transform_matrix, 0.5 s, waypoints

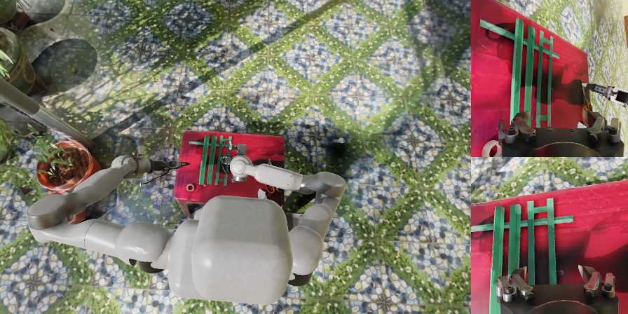R 442 25 130, 37 19 -91, -1 -98 -21, 78. L 377 252 178, 25 -77 -59, 0 -61 79, 79. Camera 50 -19 1378, 31 2 -95, 8 -100 1
right matrix: 0.929 -0.009 0.370 0.442 -0.086 -0.978 0.191 0.025 0.360 -0.210 -0.909 0.130; gripper: 0.078
left matrix: 0.967 0.001 0.255 0.377 0.203 -0.607 -0.768 0.252 0.154 0.794 -0.588 0.178; gripper: 0.079

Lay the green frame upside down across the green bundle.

right matrix: 0.964 -0.002 0.265 0.392 -0.102 -0.927 0.362 -0.008 0.245 -0.376 -0.894 0.180; gripper: 0.080
left matrix: 0.967 0.002 0.253 0.377 0.202 -0.608 -0.768 0.252 0.153 0.794 -0.588 0.178
